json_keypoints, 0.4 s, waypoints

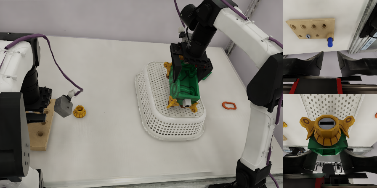R 323 -153 193, 6 5 -100, -5 -100 -6, 75. L 209 349 132, -1 1 -100, -100 8 1, 53. Camera -249 190 731, 66 -24 -71, -15 -97 19
{"right": {"points": [315.0, -159.2, 312.5, 325.1, -105.7, 195.6, 320.0, -199.9, 190.2]}, "left": {"points": [210.5, 347.4, 252.1, 173.1, 351.6, 132.5, 245.6, 345.5, 131.8]}}

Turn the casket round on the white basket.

{"right": {"points": [315.4, -163.2, 318.0, 332.5, -125.9, 202.1, 295.0, -163.3, 196.8]}, "left": {"points": [210.2, 347.5, 252.4, 172.8, 351.7, 132.7, 245.8, 345.5, 132.1]}}
